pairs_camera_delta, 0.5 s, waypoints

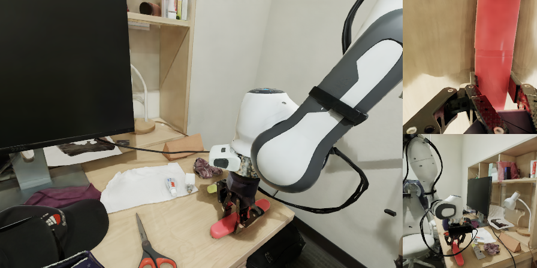R 79 229 529, -13 91 40, 59 40 -70, 40. Camera 440, 9 -90 -43

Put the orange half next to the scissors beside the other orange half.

position x=+0 y=+1 z=-1 rotation rx=-0.1 ry=-1.2 rz=-0.7 grip=-40
